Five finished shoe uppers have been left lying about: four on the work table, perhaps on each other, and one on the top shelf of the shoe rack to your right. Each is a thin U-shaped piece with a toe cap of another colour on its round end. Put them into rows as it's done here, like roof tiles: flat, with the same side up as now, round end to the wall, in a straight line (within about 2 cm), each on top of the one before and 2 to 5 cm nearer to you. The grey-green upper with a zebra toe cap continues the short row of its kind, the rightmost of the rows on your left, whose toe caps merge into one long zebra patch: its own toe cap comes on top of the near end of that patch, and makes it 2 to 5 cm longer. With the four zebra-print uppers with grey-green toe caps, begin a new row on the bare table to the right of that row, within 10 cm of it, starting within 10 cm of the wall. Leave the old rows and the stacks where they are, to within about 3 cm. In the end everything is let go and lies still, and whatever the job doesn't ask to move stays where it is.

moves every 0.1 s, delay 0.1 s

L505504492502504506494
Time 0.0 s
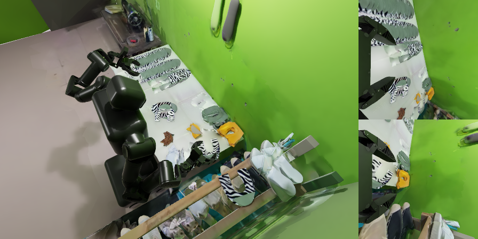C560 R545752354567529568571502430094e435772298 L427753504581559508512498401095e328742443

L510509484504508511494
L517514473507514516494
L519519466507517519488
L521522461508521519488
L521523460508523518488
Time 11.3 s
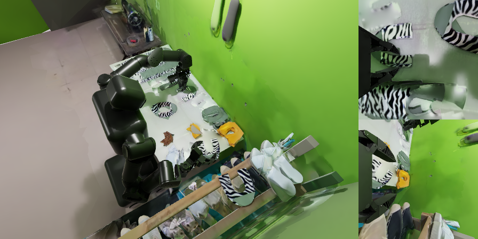C560 R545752354567529568571502430094e435772298 L503806506500600499450501587041e449708479

L500500500500500500528
L500499500500500500522
L500498500500500500508
L499484498
L497470495500501500500
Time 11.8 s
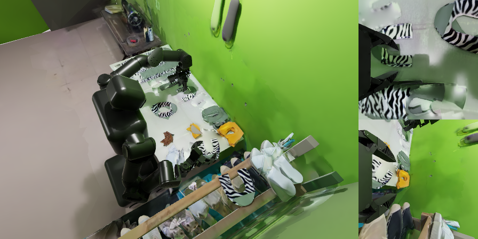C560 R545752354567529568571502430094e435772298 L503805505500600499450501587068e448706480

L490470478500504499500
L490484477500504499500
L482487462499506500500
L476491451500508500500
L470494439499510500500
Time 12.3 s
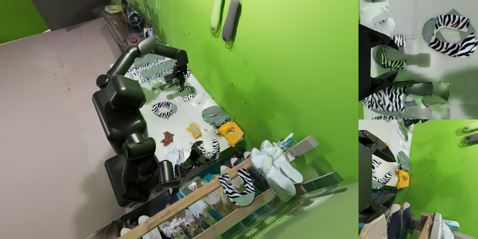C560 R545752354567529568571502430094e435772298 L497796494500600501455499589068e436693489

L468498437498510500500
L468498438499510500500
L468499440499510500500
L468499439499510500500e490500505
L468499442499509500500e495502503
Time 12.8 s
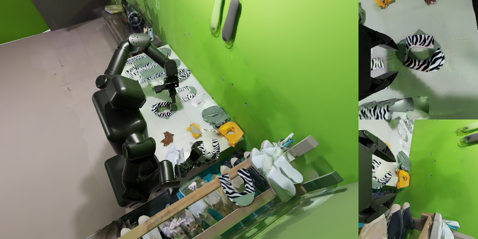C560 R545752354567529568571502430094e435772298 L482795464500600500471500596068e426686493

L469500441499509501500
L474500454500507501500
L480500465499506501500
L489501482499503501500
L496500494
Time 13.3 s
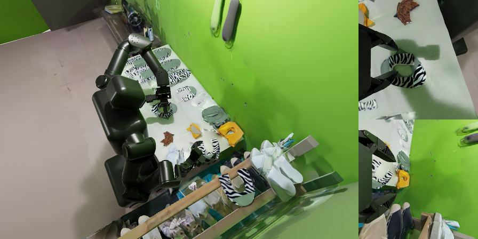C560 R545752354567529568571502430094e435772298 L470795442500600499482501598068e427686493

hold
hold
L500511499
L502523499
L500527499
L499526500
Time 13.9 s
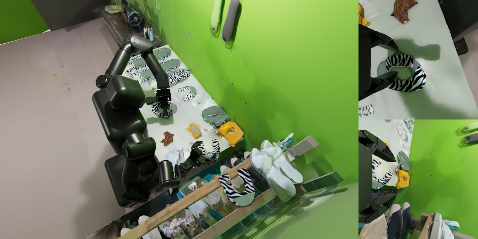C560 R545752354567529568571502430094e435772298 L471800441500600499483501599068e429688492

L499518500
L498512500
L500506500
L499503500
hold
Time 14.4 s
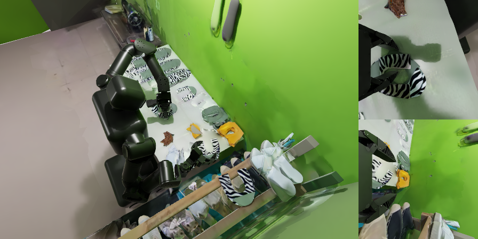C560 R545752354567529568571502430094e435772298 L470807440500600499483501598068e432693492

hold
L499502501500500499494
L499502501500500499494
L498501500500500501488
L499501500501500501488
L499501501501500500488
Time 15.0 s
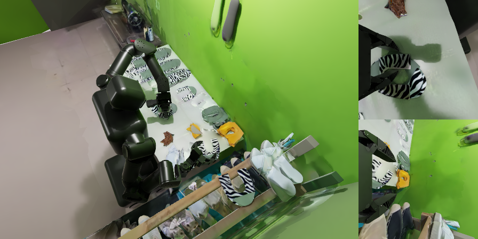C560 R545752354567529568571502430094e435772298 L471807440500600499483501598060e432693492

L499501502501500500488
L499501504501500500488
L499501505501500500488
L498499506501500500488
L498498506502500500488
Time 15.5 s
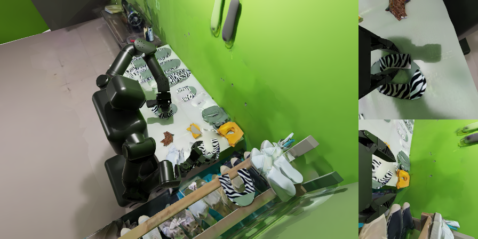C560 R545752354567529568571502430094e435772298 L471806439500600498483502599049e432692492

L499491504502500500488
L500484502501500500494
L502488501500500499494
L503495501500500499494
L501499500500500500504
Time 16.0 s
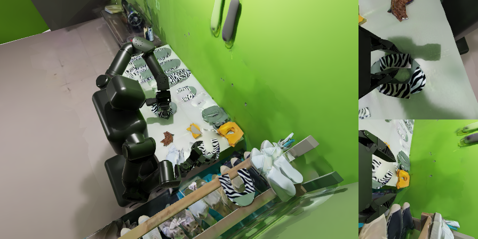C560 R545752354567529568571502430094e435772298 L470803441500600500483500599047e430690492

hold
L502499500
L502499500
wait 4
L506492506500498500500
L513484513500496500500
L529485528500493499500
L539490538500490499500
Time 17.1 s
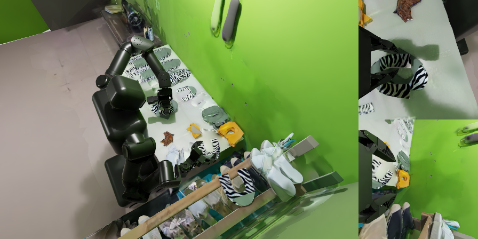C560 R545752354567529568571502430094e435772298 L474799444499600499479501598047e430688492

L545494544501488499500
L545495545501488499500
L544497545500488500500
L544498545500488500500
L541506543500489500500
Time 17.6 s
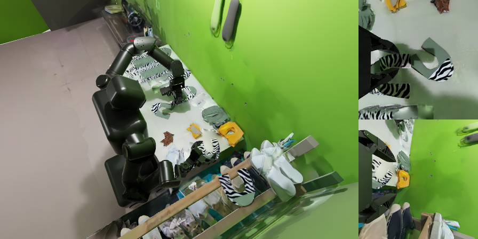C560 R545752354567529568571502430094e435772298 L496795466500600499460501592047e435689489

L537514540500489500500
L522523525500493500500
L509529512501497500500
L500524503
L498516501
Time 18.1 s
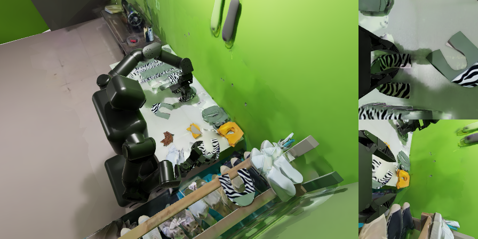C560 R545752354567529568571502430094e435772298 L509803479501600500450501586047e444698483

L498508501
L498504501
L499502501
L499502501
L498502500
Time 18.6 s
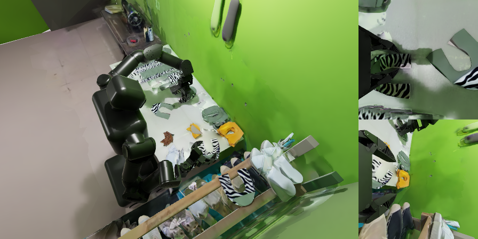C560 R545752354567529568571502430094e435772298 L509805479501600500449501586047e445700483

L498502500
L498502500
hold
hold
hold
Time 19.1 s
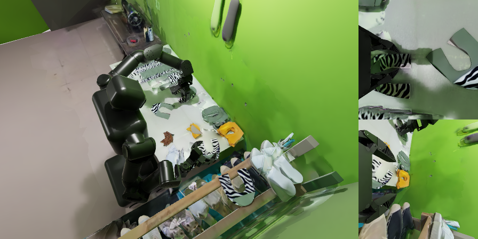C560 R545752354567529568571502430094e434772298 L508806479501600500450501586047e445700483

hold
R490494491494499497494 L500500500500500500521
R480487482488498494494 L500500500500500500521
R471479470481497491494 L500499500500500500518
R467474462476496489488e456443447 L500498500500500500507
R470470456473494490488e456421436 L498483498500501500500
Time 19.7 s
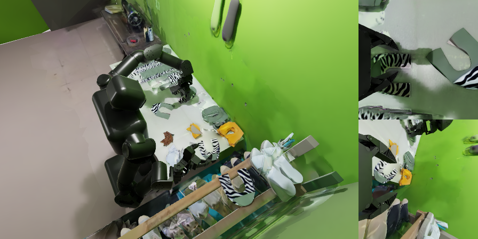C560 R536745346567534566573482434087e428764289 L508806479501600500450501586067e444699483

R475472451469494493488 L495467496500502500500
R488469452468492497488 L479468482500511500500
R497465455469491501492 L463478467500520500500
R513464457471490507500 L453490458499525500500
R523467461473490512500e559416459 L452495456499525499500
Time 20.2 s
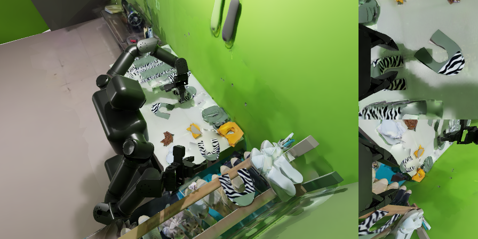C560 R528730324558563552581452467070e426731264 L497796471500600500467500594068e437691488

R529473466475490516500e564417475 L450498456499525500500
R530478468475490519500 L449498456499526500500e482499511
R532482469476489520500 L451499458499525500500e486502509
R533485469477488520500 L452500458499524500500
R534491467480486518500 L461500466500520500500
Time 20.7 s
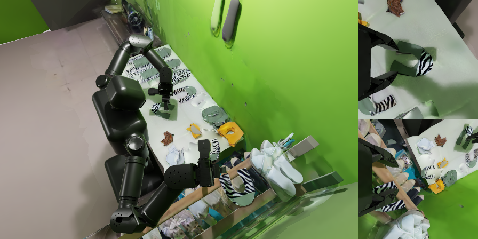C560 R542718307525594523596473505070e458696255 L472796449500600499511501599068e427688493

R536494466482484517500e542451522 L470499474500515500500
R531497470486488513500e527448524 L485499487500507500500
R528498474488489510500e526455525 L495500495
R519500484493494506500
R507501495
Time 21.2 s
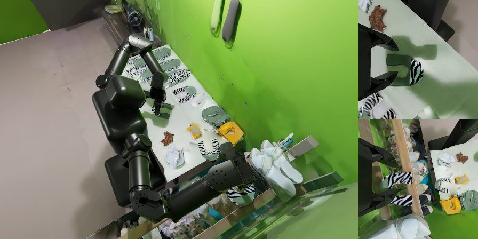C560 R556716293501600500595499531070e476677264 L462796441500600499528501596068e427688493

hold
hold
hold
R498511500 L502510498
R496522501 L502522497
R496526500500499500500e488489501 L501526498
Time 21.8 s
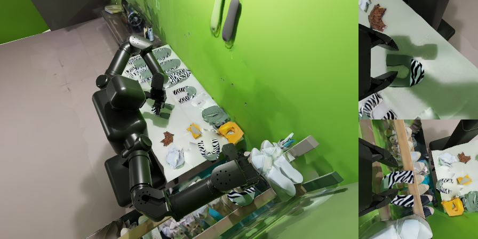C560 R557719293500600500595500531070e477675265 L463798440500600500528500596068e428689493

R496524500e489484503 L499524499
R497518497 L499517499
R498514499 L499512500
R499506499e498492503 L500506501
R499502499e497492504 L500502501
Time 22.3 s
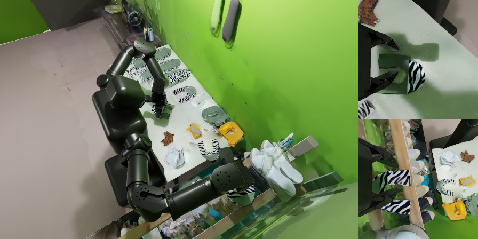C560 R556727293500600500595500532070e474672266 L463807440500600499528501596068e431695493

R499500498
hold
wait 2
R500500500500500500494 L500501501500501500494
R500500500500500500494 L500501500500501500494
R500500500500500500488 L499501500500500500488
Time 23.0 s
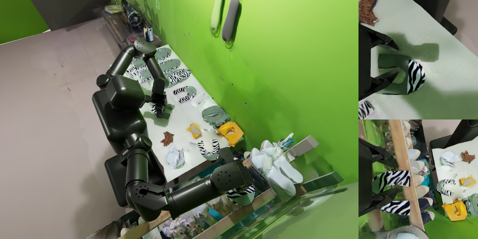C560 R556728293500600500595500532067e473670266 L463807440500600499529501596066e431695493

R500500500500500500488e499493503 L499500500500500500488
R500500500500500500488e498490505 L500500501500500500488
R501500499500500500488 L500500502500500500488
R501499500500500500488 L500499502501500500488
R500498500500500500488 L499496501501500500488
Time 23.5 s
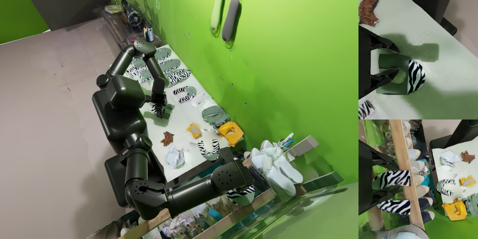C560 R556727293500600500595500532051e473668268 L463807440500600499528501596051e431695493

R500492500500500500488e498486508 L499490501500500500488
R500485500500500500494e498483510 L500484501500500500488
R501479499499500500494 L502480500500501499488
R500479500500500500494 L502478500500501499494
R501486501500500499504 L502485500500500499494
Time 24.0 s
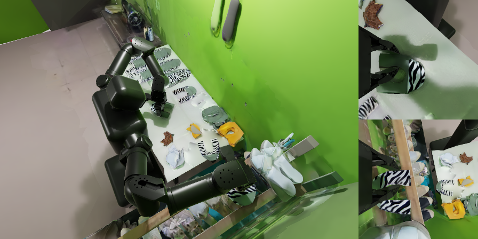C560 R556721293499600499595501532049e472664270 L462801440499600499528501596045e430691493

R501495501e499492505 L502494500500500499494
Re499493505 L501499500500501500504
hold
hold
hold
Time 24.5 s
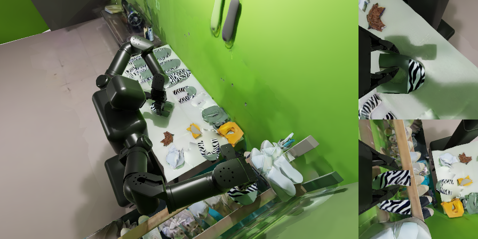C560 R556719293500600499595500532049e470662271 L462798440499600499529501596045e428689493

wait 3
R487493506505500499500 L499499507500491499500
R473487512509499498500 L498499514500482499500
R459482520514495495500 L495500523500472500500
R450482527518493494500e443506488 L495499527500467500500
R449488532521489493500e445515486 L495499530500464500500
R451496534522485493500 L494499530500464500500
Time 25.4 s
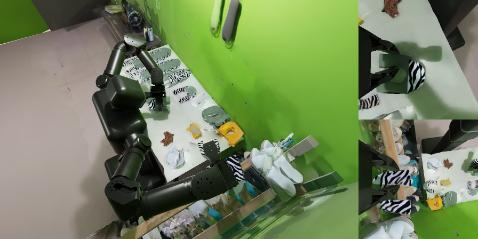C560 R538712303506597523592486538049e453664266 L462797450502600500486501599045e415691499

R457506538522482492500 L494500529500464500500
R463511540521480491500 L494500529500464500500
R469518542519477490500 L494500529499464500500
R474522543517476487500 L494499529499463500500
R479526544514476486500 L494499528500464500500
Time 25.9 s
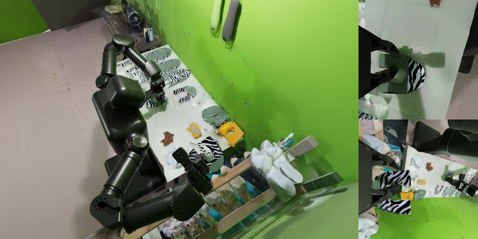C560 R519716323506581558569455556049e440681258 L460797466502600501427501569045e394697503

R481527544512476485500 L494499528500464499500
R484529545510476484500e525539491 L494499527499464499500
R486529546508476483500e532537493 L494499527499464500500
R488529548505476483500 L495499528499464500500
R489530548502477483500 L495499528499464499500
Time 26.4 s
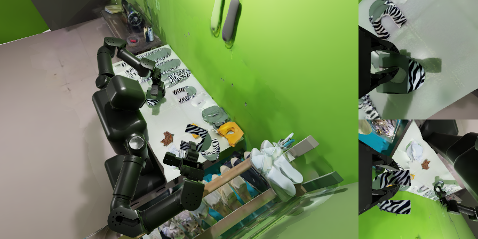C560 R512732345499569573524430567049e451699254 L458796481503600502400503509045e380703503

R489530549500477483500 L495500528499464499500
R488530550497477483500 L495499527499464499500
R488531550494478484500 L495499528499464499500
R488532551492479485500 L495499529499464499500
R487533552489481488500 L496499530499464499500
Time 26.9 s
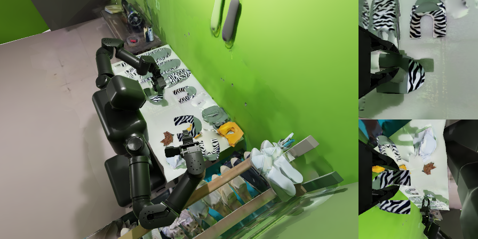C560 R508749370493574567475434571049e477705260 L455795495504600502417504445045e378704502

R486535552487482489500 L497499530499464499500
R485538550484484492500 L497499531499464499500
R484539550482487494500 L496498531499464499500
R486541549481492495500 L496498531499464499500
R485543547480495496500e548498592 L497498531499464499500
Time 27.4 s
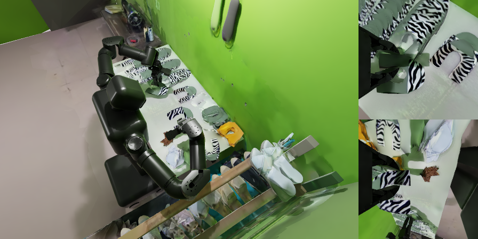C560 R502768396492591541446461575049e512705289 L453795511505600503469505405045e381704503

R485546545479499497500e534499597 L496499531498464499500
R488546542478502496500 L496499531498463499500
R488550537481505497500 L495500531498464499500
R490554532484507497500 L495500531498465499500
R494548518489505498500 L495501525498471500500
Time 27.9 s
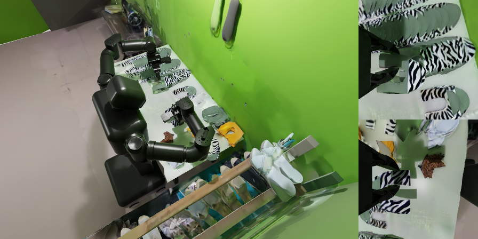C560 R495792417498600507448493585049e525709333 L452793525505600504532502405045e385706504

R496539508495502499500 L494503519498478500500
R500526502 L497502509499489500500
R499516500 L497501503500497500500
R500506501e499498504
R499502501e500496504 Le500495500
